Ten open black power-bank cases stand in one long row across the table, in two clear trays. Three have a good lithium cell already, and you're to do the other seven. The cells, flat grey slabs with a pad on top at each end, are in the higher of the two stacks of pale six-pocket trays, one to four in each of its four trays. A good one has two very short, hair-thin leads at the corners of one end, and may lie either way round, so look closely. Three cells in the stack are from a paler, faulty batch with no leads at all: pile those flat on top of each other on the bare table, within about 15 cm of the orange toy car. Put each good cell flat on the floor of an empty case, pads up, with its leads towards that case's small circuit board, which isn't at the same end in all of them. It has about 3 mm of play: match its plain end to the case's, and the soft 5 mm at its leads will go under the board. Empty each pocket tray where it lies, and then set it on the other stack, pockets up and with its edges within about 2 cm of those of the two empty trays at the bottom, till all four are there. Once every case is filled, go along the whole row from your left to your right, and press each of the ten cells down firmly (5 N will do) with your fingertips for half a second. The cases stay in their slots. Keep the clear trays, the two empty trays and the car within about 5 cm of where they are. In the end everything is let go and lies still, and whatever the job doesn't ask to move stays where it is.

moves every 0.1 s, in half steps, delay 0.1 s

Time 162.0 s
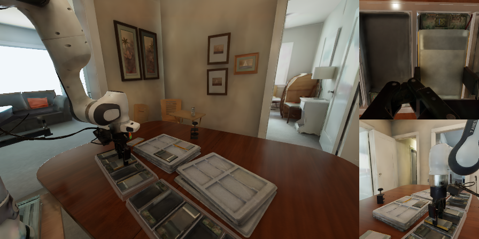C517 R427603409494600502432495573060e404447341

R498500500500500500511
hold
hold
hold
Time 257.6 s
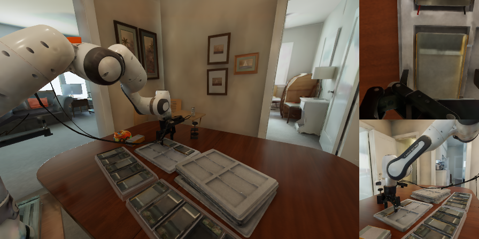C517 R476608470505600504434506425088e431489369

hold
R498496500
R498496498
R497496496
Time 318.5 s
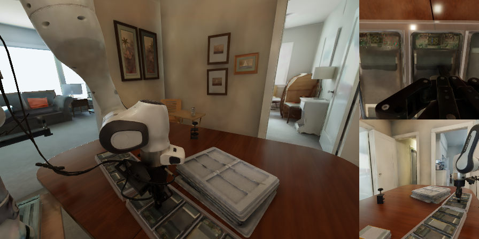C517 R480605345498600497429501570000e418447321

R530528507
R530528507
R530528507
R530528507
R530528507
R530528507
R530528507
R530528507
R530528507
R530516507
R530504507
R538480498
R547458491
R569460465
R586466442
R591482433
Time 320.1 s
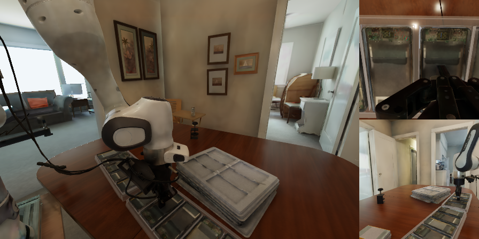C517 R485602343499600497429501570000e417447320

R587498434
R568516455
R551532478
R536538496
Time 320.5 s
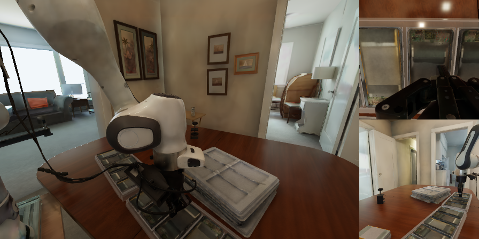C517 R494600332500600497429502570000e419447317

R529538505
R530534507
R530530507
R530528507
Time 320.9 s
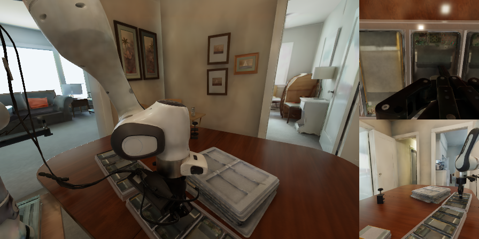C517 R494604331498600497429501570000e423449318

R530528507
R530526507
R530530507
R530530507
R530530507
R530530507
R530530507
R530530507
R530530507
R530530507
R530530507
R530530507
R530530507
R530518507
R530506507
R538482498
R545458491
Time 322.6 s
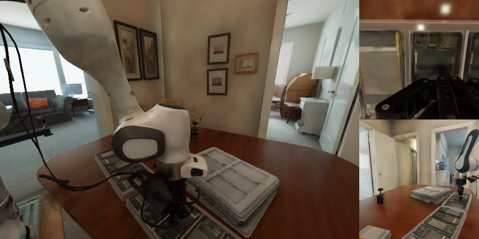C517 R494605331498600497429501570000e424450318

R567460465
R584464442
R588482431
R586500432
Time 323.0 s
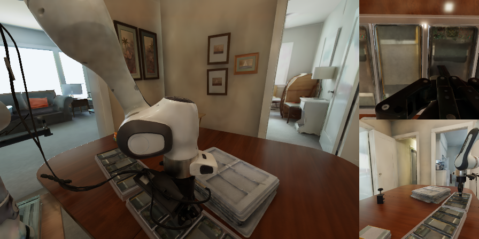C517 R501600327500600497429502570000e424449316

R568520455
R551536478
R538542496
R531540503
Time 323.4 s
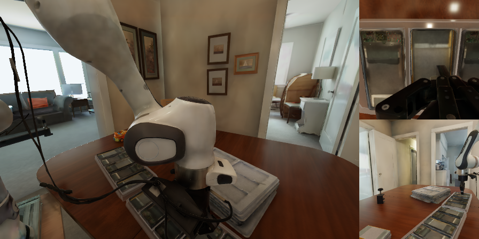C517 R508601318500600497429502570000e427451314

R529534505
R531530505
R531528505
R531528505
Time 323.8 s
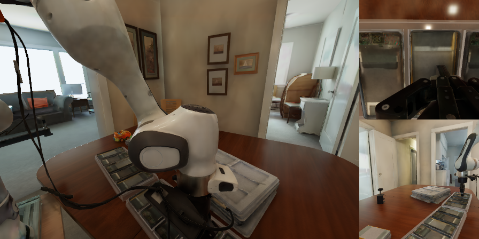C517 R508605318498600497429501570000e430453314

R529528505
R529530505
R529530505
R529530505
R529530505
R529530505
R529530505
R529530505
R529530505
R529530505
R529530505
R529530505
R529516505
R529502505
R540480496
R548456486
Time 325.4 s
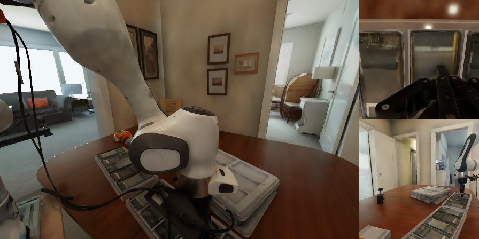C517 R508605318498600497429501570000e431454314

R571458460
R587466438
R588488429
R584508432
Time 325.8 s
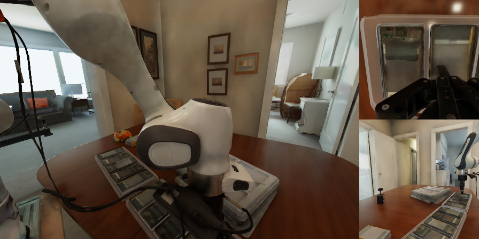C517 R515599313500600497429502570000e431453312

R566530457
R549544480
R536546498
R531540505
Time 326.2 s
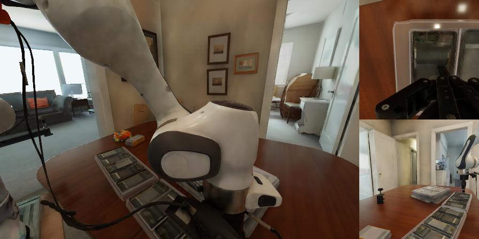C517 R521601305499600497429502570000e434456310

R529534505
R531530505
R531530505506498497500
R531530505505498495500
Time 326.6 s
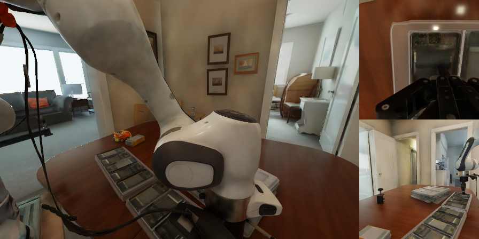C517 R521605305497600497429501570000e437458310

R531530505505498495500
R531532505503498495500
R529532505503498495500
R529532505503498495500
R529532505503498495500
R529532505503498495500
R529532505503498495500
R529532505503498495500
R529532505503498495500
R529532505503498495500
R529532505503498495500
R529532505503498495500
R529536505503498495500
R529540505503498495500
R529540505503498495500
R529540505503498495500
R529540505503498495500
R529540505503498495500
R529540505503498495500
R529540505503498495500
R529540505503498495500
R529540505503498495500
R529540505503498495500
R529540505503498495500
R529528505503498495500
R529516505503498495500
R528480508503498495540
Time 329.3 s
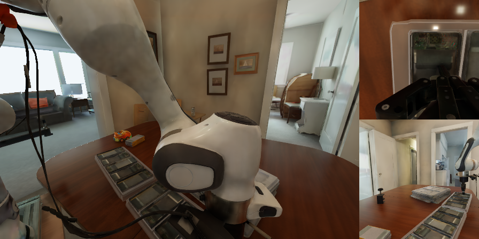C517 R521605305497600497428500570000e437459310

R526446510503498495540
R519412515503498495540
R505386521504498497540
R498386525504500499540
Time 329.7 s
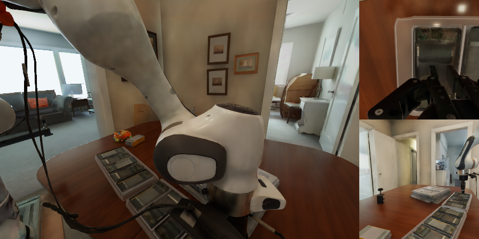C517 R523599305499600497428501570025e435457310

R490396526504500499540
R487426522504500499540
R489452520502500500540
R492478515502502500531
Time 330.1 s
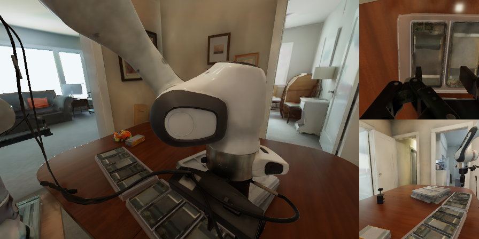C517 R522585308499600498428501569061e426450310

R498492512502502500522
R502498510502502500513
R503498508
R505496507
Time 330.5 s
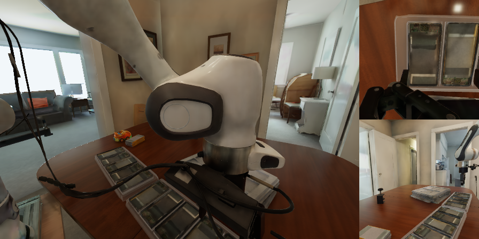C517 R521583308499600498428501569088e424449310

R507496509
R507496507
R507496505
R506496501
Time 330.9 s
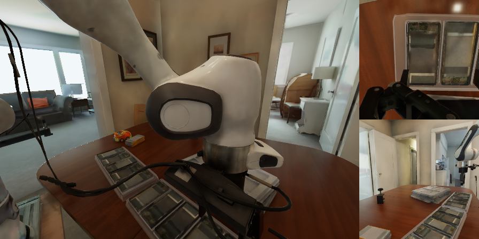C517 R521583309499600498428501569088e424449310

R506498499
R506498497
R506500497
R504500497
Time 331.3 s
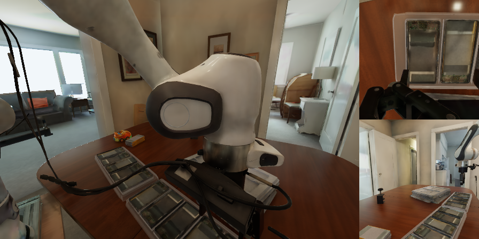C517 R521583309499600498428501570088e424449310

hold
hold
hold
hold
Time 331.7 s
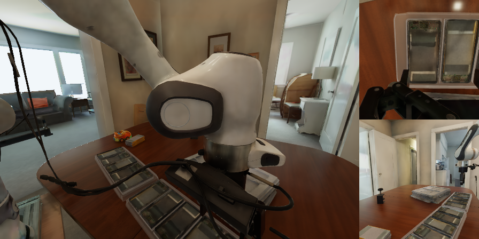C517 R522582309500600499428501570088e424449310

hold
hold
hold
hold
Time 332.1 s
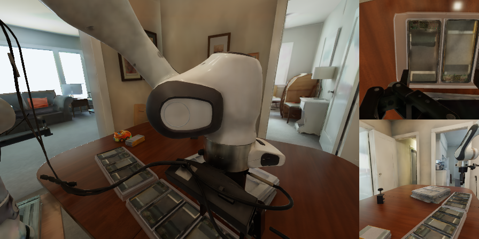C517 R522582309500600499428501570088e424449310

hold
hold
hold
hold
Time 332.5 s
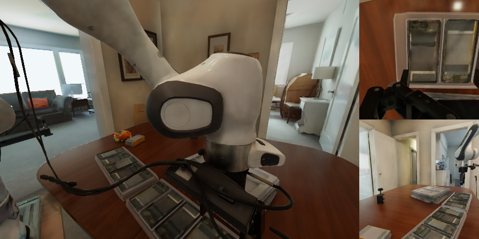C517 R522582309500600499428501570088e424449310

hold
hold
hold
hold
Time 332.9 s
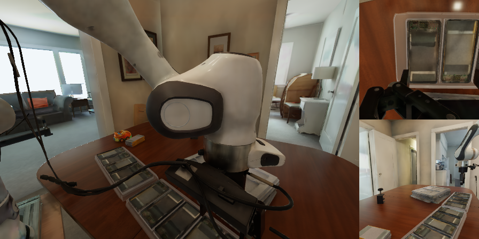C517 R522582309500600499428501570088e424449310

done
